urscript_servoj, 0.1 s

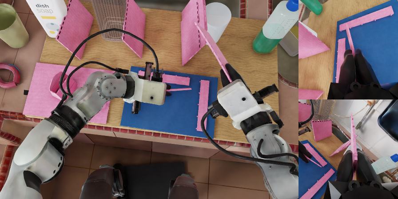R joints 14 -62 -19 -45 38 33 1, 304 -214 204, 96 19 -19, 26 -81 52, 3. L joints -61 13 -58 44 -7 -6 -45, 333 -107 51, 12 -78 -62, -88 20 -43, 2. Camera 91 -47 698, 32 -3 -95, -9 -100 0
servoj([0.2490, -1.0758, -0.3281, -0.7792, 0.6549, 0.5807, 0.0173]) # right
rq_move(246) # right
servoj([-1.0702, 0.2243, -1.0062, 0.7622, -0.1243, -0.1084, -0.7862]) # left
rq_move(247) # left

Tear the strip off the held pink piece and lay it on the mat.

servoj([0.2709, -0.8783, -0.5727, -0.6803, 1.0238, 0.7132, -0.0281]) # right
rq_move(255) # right
servoj([-1.0729, 0.1722, -1.0255, 0.9136, -0.1068, -0.2131, -0.7641]) # left
rq_move(255) # left
